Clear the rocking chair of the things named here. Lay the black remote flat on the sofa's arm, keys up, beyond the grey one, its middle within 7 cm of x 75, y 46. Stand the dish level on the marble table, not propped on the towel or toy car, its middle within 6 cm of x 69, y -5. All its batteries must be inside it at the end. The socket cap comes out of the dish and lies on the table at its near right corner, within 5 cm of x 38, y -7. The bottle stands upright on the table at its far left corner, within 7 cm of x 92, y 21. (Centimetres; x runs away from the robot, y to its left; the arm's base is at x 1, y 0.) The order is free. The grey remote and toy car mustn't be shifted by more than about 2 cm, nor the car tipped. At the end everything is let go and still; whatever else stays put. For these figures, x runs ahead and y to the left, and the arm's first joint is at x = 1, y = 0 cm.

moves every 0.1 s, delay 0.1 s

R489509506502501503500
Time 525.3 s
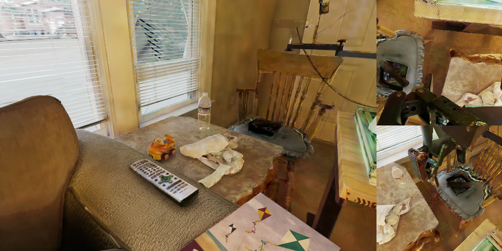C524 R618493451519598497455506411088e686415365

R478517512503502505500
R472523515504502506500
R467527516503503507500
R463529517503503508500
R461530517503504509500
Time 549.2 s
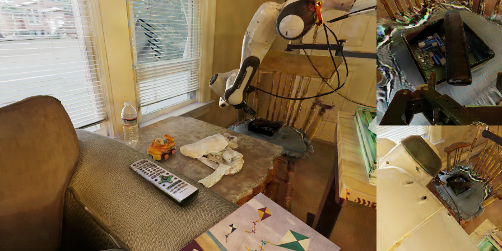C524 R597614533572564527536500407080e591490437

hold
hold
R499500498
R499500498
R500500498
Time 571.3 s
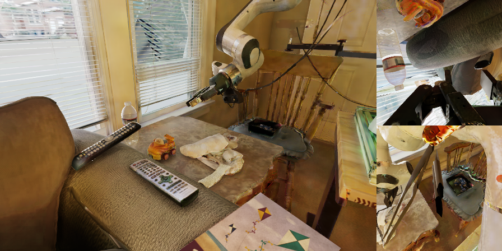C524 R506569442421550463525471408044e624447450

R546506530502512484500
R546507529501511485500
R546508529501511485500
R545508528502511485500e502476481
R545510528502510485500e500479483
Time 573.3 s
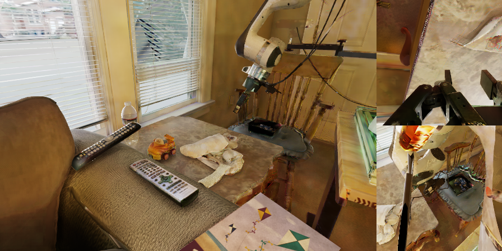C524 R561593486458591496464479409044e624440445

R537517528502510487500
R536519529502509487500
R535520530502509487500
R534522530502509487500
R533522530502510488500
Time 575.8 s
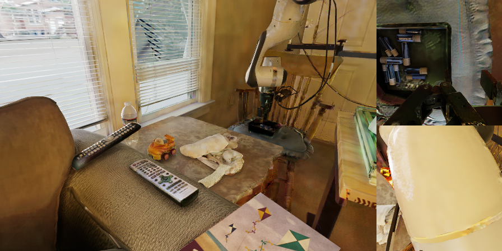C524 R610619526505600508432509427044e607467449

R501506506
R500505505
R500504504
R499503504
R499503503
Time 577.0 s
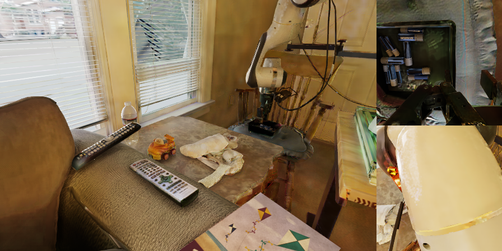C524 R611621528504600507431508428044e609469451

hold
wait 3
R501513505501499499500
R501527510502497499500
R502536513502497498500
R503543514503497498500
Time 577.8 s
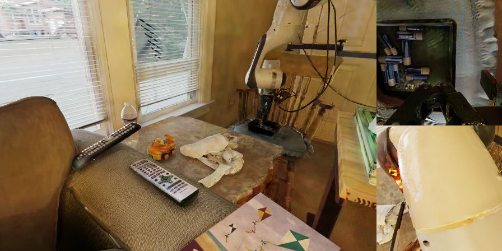C524 R610624528504600507433508426044e609471451

R504545515503497498500
R503538514503498499500
R502531513503499499500
R500521512503499500500
R499515511503500500500
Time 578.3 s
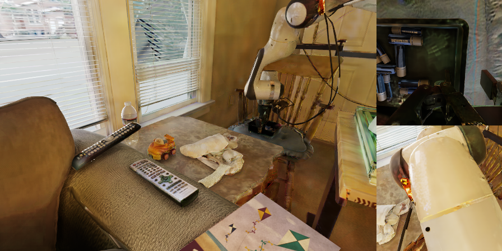C524 R612637530505600507435509425044e609484454

R499508510503500500500
R499504508503500500500
R500502507
R500501506
R500501505
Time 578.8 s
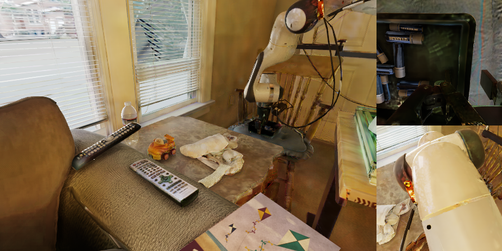C524 R611640531505600508435509425044e610488454

R500501504
R500501503502500499460
R501501502501500499460
R500500501501501500460
R500500501501501500468
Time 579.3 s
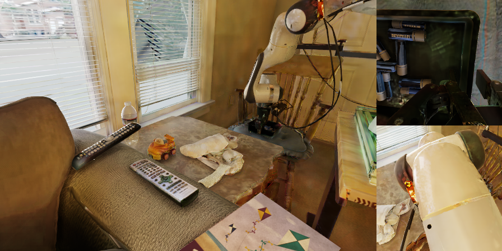C524 R611640532505599510436511424024e610488455

R500500500500501500476
R500500500500501500486
R500500499500501500495
R500500499500501500495
R500500499500500500495
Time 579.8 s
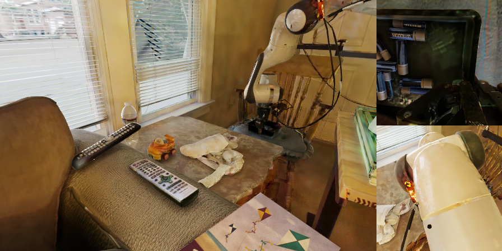C524 R611640533505599510435511425005e610488455

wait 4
R497480497
R495460495
R493446494
R491434492
R494440492
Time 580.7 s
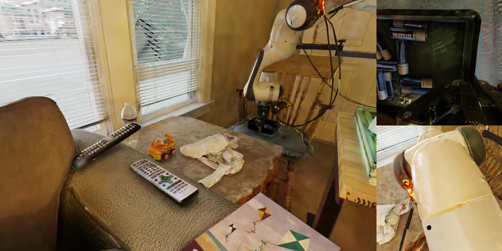C524 R609634533504599511435511425005e609483454

R498451490
R503466489
R506477489498500498495
R507482491498500498495
R506484494
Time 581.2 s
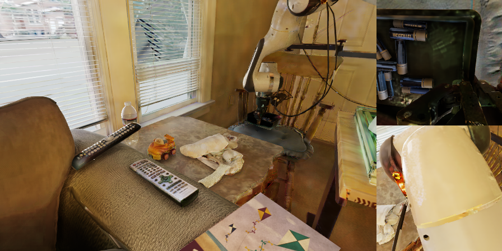C524 R607626532504599511435511425005e608474452

R504483496
R503482497
R502484497
R500488497
R500493497
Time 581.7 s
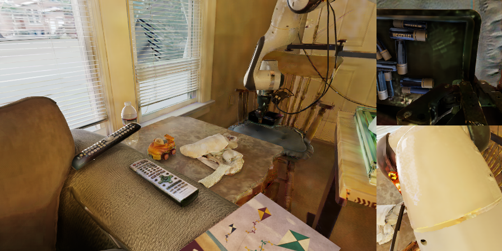C524 R608622531505599510435511425005e607472451

R501498498
R501502499
R501503501
R500503502
R500503503
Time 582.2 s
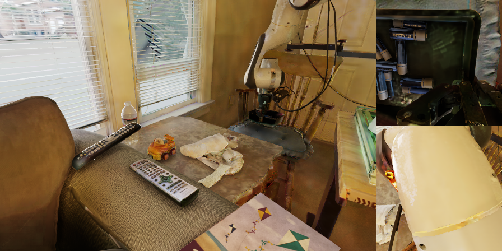C524 R609621530505599510435511425005e607470450

R499503503
R499503503
R499503503
R499503503
R499503503
R488488497501500499495
R476473491502501497495
R463458483502501496495
R453447474502501496495
R453449468501501497495
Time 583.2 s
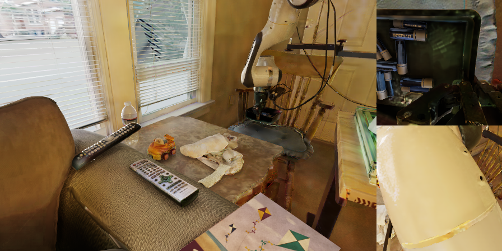C524 R602616530508599512435514425005e602468445

R460455466
R468464467499502497495
R473473468499502498495
R472479470
R470483470
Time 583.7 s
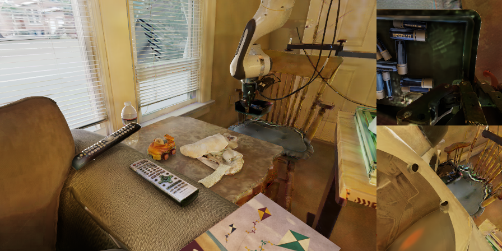C524 R582603520510598515435518426005e592460430

R467487470
R466489470
R465490471
R464491472
R463492473
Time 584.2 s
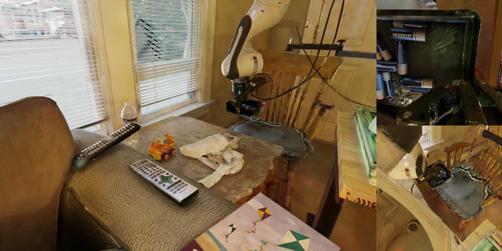C524 R568601510511598514435518426005e588458421

R461492475
R461493476
R460494478e494500485
R461495479e494502486
R461497479
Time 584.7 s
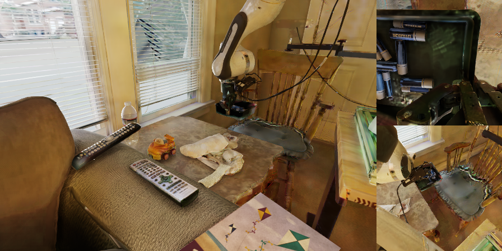C524 R552599500511598514435518426005e584458413

R460499478
R459501478
R458502478
R458503479
R459503480
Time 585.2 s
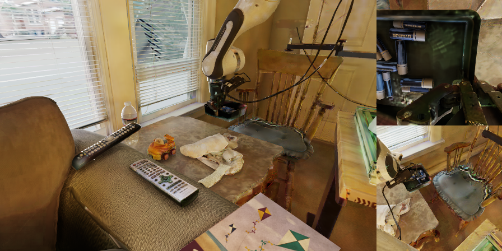C524 R536598490510599513434516427005e582460408

R459503480
R459502481
R459502482
R459507482
R459512483500500497495
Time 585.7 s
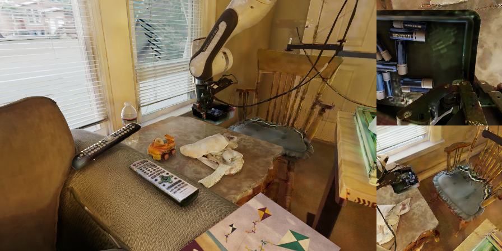C524 R520598481509599513434516427005e579465403

R461516483500500497495e492532500
R469526488e493536504
R477531492
R484534495
R489532498
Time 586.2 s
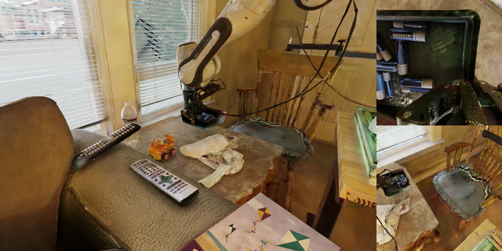C524 R509604475511598514434518427005e577473402

R490527499
R492519500
R493515500
R494512499
R496512498
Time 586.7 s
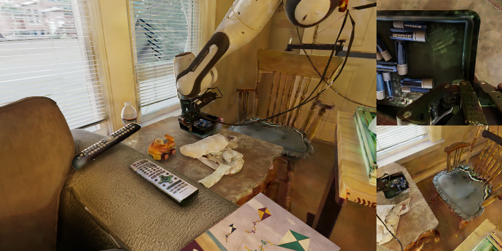C524 R507612475511598515434519427005e576482403

R497512498
R497513498
R498513498
R498510498
R498507499
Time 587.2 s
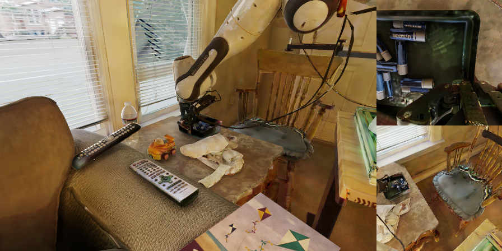C524 R506615475511598515434519427005e576485404

R498504499
R499503499
R500503498
R500503498
R500503499
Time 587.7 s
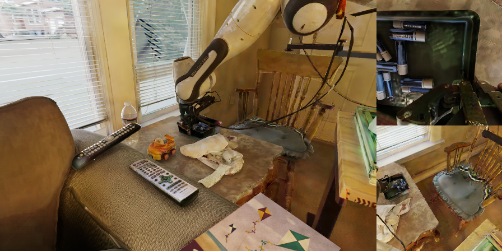C524 R506616475511598514434518427005e576486404

R500502499
R500502499
R500502499
R501502499
R501502499
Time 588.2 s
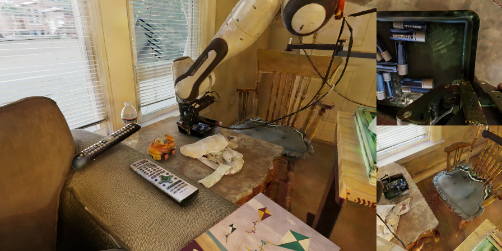C524 R506616475512598513434517427005e576486405

R501502499
R501502499500499500531
R501502499500499500531
R501502499500500500529
R501502498500500500521
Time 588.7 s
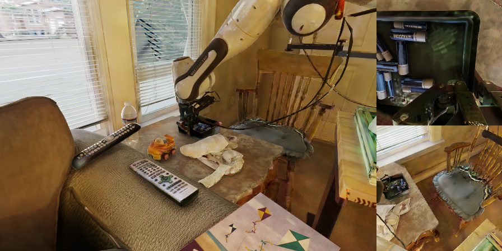C524 R506616475512598513435518426024e576486405

R500501499500500500512
hold
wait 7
R498480497
R495460495
R500455509500500505500
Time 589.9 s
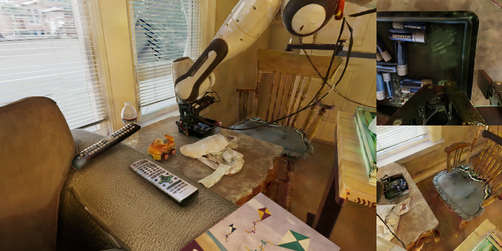C524 R504615475511598514435518426036e577484406

R508455521500500509500
R517464528499500511500
R523477530499499512500
R522487526498499512500
R519493519498498511500
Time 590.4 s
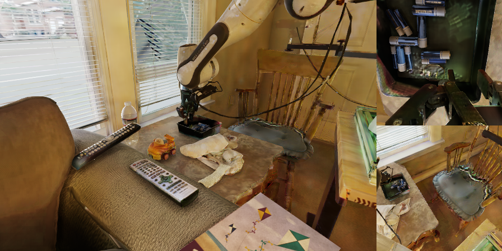C524 R505604485501599516433512427036e578477407

R514494513498498510500
R511493509498498508500
R509492506498498507500
R507491504499498506500
R506491503499498506500
